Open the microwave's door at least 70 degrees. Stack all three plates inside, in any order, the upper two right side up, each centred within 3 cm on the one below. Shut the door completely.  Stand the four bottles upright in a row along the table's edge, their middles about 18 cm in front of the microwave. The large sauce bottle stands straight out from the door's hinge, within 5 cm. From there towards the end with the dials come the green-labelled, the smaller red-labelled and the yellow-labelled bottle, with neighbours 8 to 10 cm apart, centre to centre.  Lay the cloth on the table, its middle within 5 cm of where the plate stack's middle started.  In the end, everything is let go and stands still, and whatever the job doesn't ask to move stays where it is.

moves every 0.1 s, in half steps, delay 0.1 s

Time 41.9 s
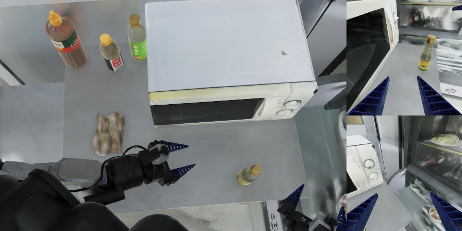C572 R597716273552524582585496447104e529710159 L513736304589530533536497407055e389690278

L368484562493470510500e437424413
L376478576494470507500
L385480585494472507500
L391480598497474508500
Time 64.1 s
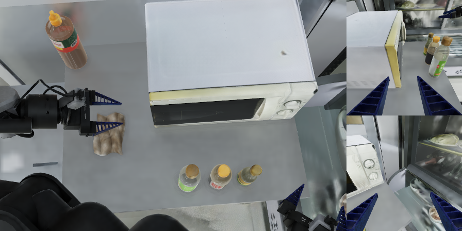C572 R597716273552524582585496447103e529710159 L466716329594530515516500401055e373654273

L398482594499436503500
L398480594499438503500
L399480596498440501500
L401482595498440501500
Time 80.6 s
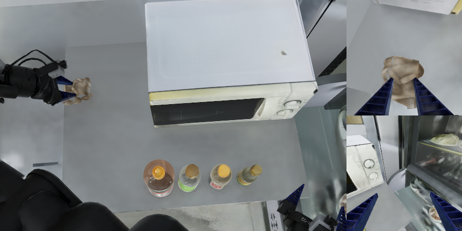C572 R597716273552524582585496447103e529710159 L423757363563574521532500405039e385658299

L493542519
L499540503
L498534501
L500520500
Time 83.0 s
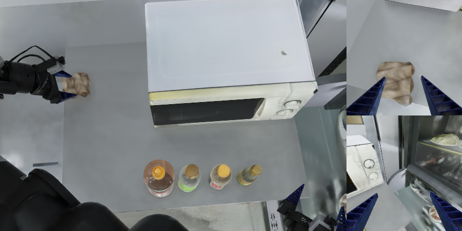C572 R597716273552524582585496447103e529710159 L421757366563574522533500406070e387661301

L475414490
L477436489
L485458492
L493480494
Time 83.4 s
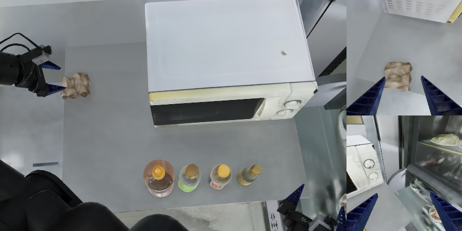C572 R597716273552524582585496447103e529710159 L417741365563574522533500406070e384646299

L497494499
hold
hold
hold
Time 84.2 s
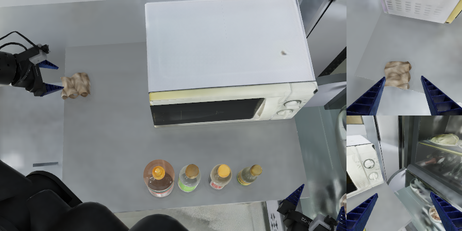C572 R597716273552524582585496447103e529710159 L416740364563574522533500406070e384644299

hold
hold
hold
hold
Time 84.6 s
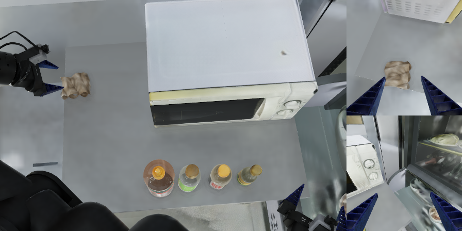C572 R597716273552524582585496447103e529710159 L416740364563574522533500406070e384644299

hold
hold
hold
hold
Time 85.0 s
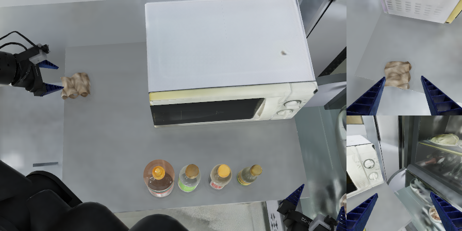C572 R597716273552524582585496447103e529710159 L416740364563574522533500406070e384644299

done
